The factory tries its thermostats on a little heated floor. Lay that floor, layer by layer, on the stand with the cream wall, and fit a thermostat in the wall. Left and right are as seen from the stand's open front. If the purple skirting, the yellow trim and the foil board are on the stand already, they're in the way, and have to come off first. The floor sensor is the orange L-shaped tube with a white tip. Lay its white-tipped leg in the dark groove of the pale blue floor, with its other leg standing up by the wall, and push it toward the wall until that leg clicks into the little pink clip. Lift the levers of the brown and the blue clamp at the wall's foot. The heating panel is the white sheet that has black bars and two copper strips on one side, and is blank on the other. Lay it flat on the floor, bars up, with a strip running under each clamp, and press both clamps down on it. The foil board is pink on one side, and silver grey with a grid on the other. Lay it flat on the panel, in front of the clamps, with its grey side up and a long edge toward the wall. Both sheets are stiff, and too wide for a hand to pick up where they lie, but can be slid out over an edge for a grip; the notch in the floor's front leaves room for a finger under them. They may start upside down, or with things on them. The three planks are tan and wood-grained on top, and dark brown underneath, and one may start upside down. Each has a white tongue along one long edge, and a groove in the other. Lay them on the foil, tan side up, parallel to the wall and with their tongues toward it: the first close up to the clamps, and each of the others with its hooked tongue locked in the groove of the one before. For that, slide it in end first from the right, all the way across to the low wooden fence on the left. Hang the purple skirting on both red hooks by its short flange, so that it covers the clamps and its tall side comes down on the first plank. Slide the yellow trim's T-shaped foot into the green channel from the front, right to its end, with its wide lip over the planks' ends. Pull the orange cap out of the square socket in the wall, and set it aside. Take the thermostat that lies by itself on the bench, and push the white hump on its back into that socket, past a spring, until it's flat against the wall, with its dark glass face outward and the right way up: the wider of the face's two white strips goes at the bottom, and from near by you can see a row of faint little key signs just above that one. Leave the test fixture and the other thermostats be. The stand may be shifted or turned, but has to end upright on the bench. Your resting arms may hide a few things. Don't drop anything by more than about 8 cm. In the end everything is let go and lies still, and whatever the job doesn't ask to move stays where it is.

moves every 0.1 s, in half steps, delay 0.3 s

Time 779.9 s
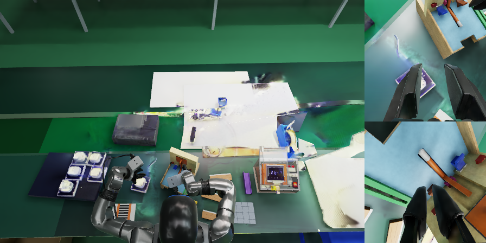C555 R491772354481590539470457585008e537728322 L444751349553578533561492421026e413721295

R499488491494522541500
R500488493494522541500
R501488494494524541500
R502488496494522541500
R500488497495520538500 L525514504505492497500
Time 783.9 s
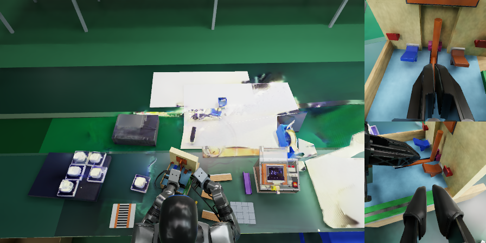C555 R501773354434550555563499577008e544756288 L488776360529547583595499468002e450759288

R502514499 L503504508
R503528498499498498500 L506506515
R504530499 L509510520501500502500
R504522499498500497500 L510510522
R505518497496502498500 L510502522504500499500
R507518495495502496500 L513490522506500498500
R508520497495502496500 L513482522507500495500
R508524494492502496500 L513480522507502495500
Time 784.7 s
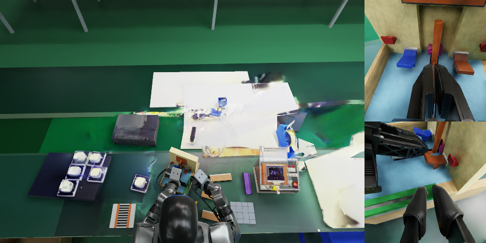C555 R501778353433551554563500578008e545756287 L489778364528547584595499468002e452758290

R510530493489502495500 L516486516505504494500
R512534489488504494500 L524486510504506492500
R514538488487504495500 L513484508505502497500
R515540487485504493500 L502486510504500499500
R516544484483504493500 L495486513506498501500
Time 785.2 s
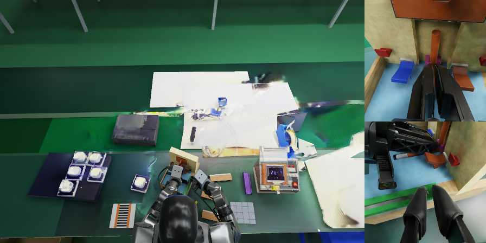C555 R501778353433551554562500578008e545756286 L491777367529544585595499468002e453758293

R517550483481506491500 L487488516507496503500
R517548483481506491500 L495486513506498501500
R517548483481506491500 L505484511503500498500
R517548483481506491500 L512482506502502496500
R517548483480506492500 L519480503503506493500
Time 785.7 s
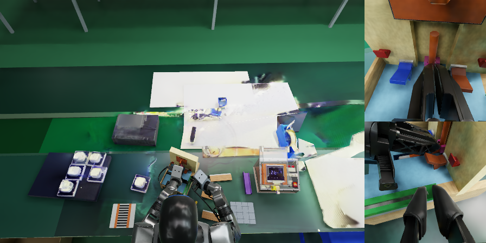C555 R501778354432550554562499579008e545756286 L491777367530544585595499468002e453758293

R517548483480506492500 L510478508504502495500
R519548482480506492500 L502476510506500498500
R519548482481506491500 L496476515507498500500
R518548480480508492500 L487480516506494501500
R519548482480508492500 L496478512504498499500
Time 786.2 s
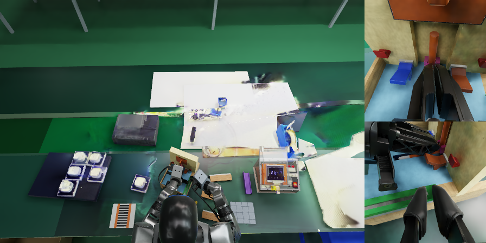C555 R501778354432550554562499579008e545756286 L491776367529544585595499468002e453757293

R517546483481506491500 L504476509505500497500
R517546483481506491500 L513474508504502495500
R519546482481506491500 L521472505503506490500
R519548482481506491500 L513472508504504492500
R517546483481506491500 L505470514507500495500
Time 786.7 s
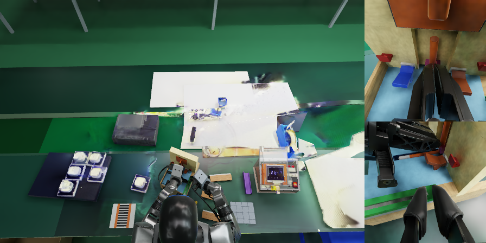C555 R501778354432550554562499579008e544756286 L491775367529545585595500468002e453757293

R517546483481506491500 L497470517509498499500
R519546482481506491500 L489468520509494499500
R518548480480508492500 L498468518508498497500
R519548482480506492500 L509470516508500494500
R517546483481506491500 L509472516508500494500
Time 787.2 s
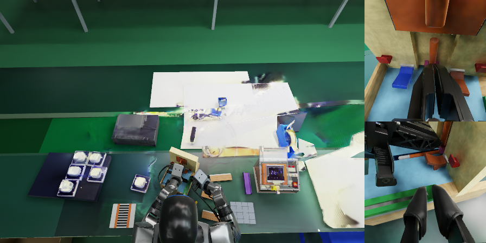C555 R501778354432549554562499579008e544756286 L491775367529546584595500468002e454757294

R517546483481506491500 L508472514510500493500
R519548482480508492500 L505478507508500494500
R518548480480506492500 L499484498507500495500
R519546482481506491500 L497490492505500497500
R519546482481506491500 L492500486500500500500
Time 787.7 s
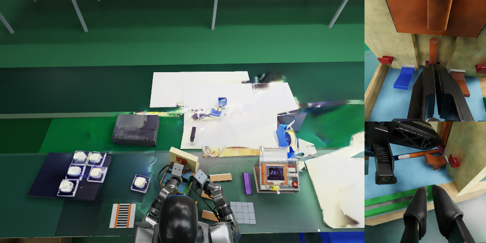C555 R501778354432549554562499579008e544756286 L491775367528547584595500468002e454757294

R519546482481506491500 L489514481
R517546483481506491500 L490516478494500502500
R517546483481506491500 L494508487
R519546482481506491500 L498502494
R519548482480506492500 L498512497
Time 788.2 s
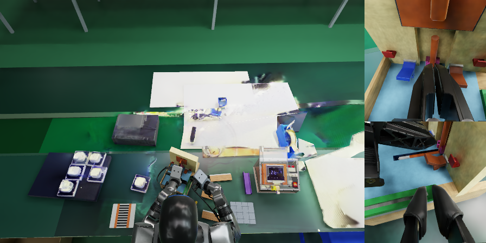C555 R501778354432549554562499579008e544756286 L490774365529545585595499468002e452758292

R519546482480506492500 L498522497
R519546482480506492500 L498526497497500502500
R518548480479508491500 L498524497
R518548480479508491500 L496522498495502503500
R518548480480508492500 L496524498
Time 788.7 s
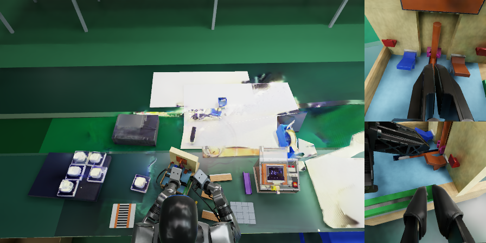C555 R501778354432549554562499579008e544756286 L489777363528546584595499469002e452758290

R519546482481506491500 L498520497495500503500
R517546483481506491500 L497518495493500505500
R517546483481506491500 L494504495495500503500
R519546482481506491500 L497490495497500502500
R518548480481506491500 L494480492498500501500
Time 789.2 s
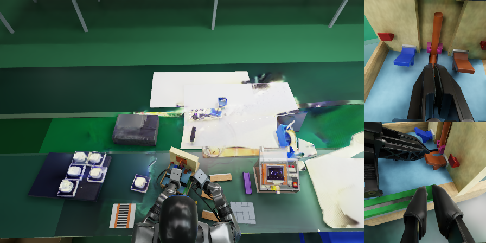C555 R501778354432550554562499578008e544756286 L489779363529546584595499468002e452758289

R519546482481506491500 L493470493503500498500
R517546483481506491500 L495480493
R517546483481506491500 L493490490e502504489
R519546482481506491500 L491498484
R519546482481506491500 L489496484
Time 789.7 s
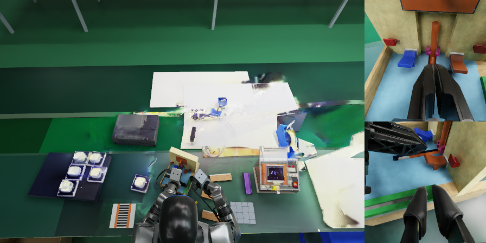C555 R501778354432550554562499578008e544756286 L489775362529546584595500468002e451759289

R519546482481506491500 L492494489
R519546482481506491500 L492498489
R519546482481506491500 L491502487
R519546482481506491500 L491504487498500501540
R519546482481506491500 L493504490498500501540
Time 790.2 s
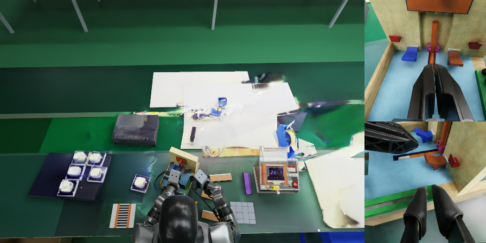C555 R501778354432550554562499578008e544756286 L488774359529545584595499468002e451759286

R519546482481506491500 L498504494498500501540
R517546483481506491500 L498504497498500501523
R517546483481506491500 L498504497500500503510
R519546482481506491500 L499504498
R518546480481506491500 L499504498
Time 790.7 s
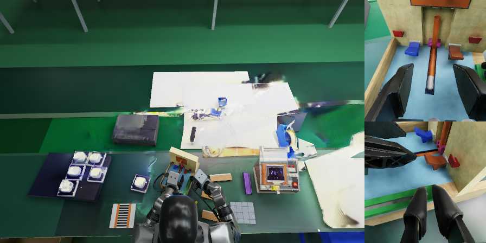C555 R501778354432550554562499578008e544756287 L486774357529546584595498468051e450759284

R519546482481506491500
R517546483481506491500
R517546483481506491500
R519546482481506491500
R519548482481506491500
R519546482481506491500
R509520491492502496500
R498496501500500500500
R502478499
R503466498
R530460487505500504500 L501500504497510500500
R553462478512500511500 L500502507496520501500
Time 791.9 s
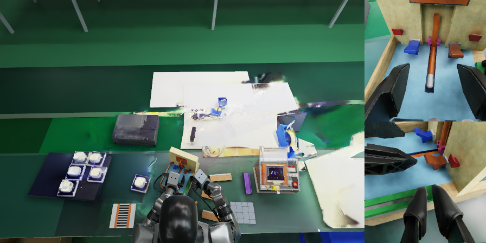C555 R501778354432550554562500578008e545756286 L486775357528546584595499468057e450759284

R554472479512500511500 L501500509497520500500
R555468481516500513500 L509502513498512497500
R563470478519500513500 L513502522498506497500
R566474476519500513500 L514502527
R568470479521500512500 L510500518
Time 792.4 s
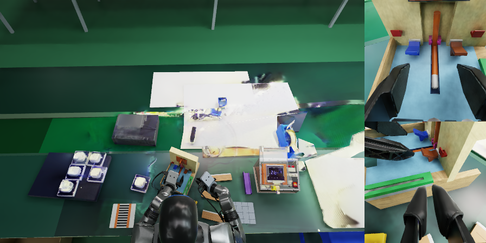C555 R509773349431547555563501578008e549755280 L486776358534548581592501460057e447759286

R572472474519500513500 L506498508
R572474474518500512500 L503492505
R574476473518500512500 L505484507
R575476472518500512500 L507480510504500495500
R574478470516502513500 L507480507
